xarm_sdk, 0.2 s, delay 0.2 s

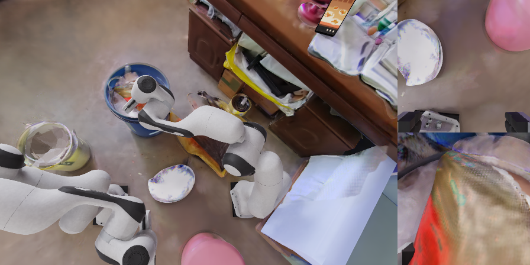R 480 224 283, 24 28 -93, 78 -63 1, 77. L -147 144 305, 0 0 -100, -100 -10 0, 78. Camera 33 42 1200, 28 -13 -95, -3 -99 12
right.set_servo_cartesian([479.9, 224.1, 282.9, 179.6, -21.7, 51.1])
right.set_gripper_position(839)
left.set_servo_cartesian([-147.0, 144.4, 305.2, -179.9, -0.1, -84.4])
left.set_gripper_position(845)

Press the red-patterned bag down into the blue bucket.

right.set_servo_cartesian([476.1, 219.5, 299.6, 179.9, -22.5, 51.1])
right.set_gripper_position(850)
left.set_servo_cartesian([-147.1, 144.2, 305.1, -179.9, -0.1, -84.4])
left.set_gripper_position(850)
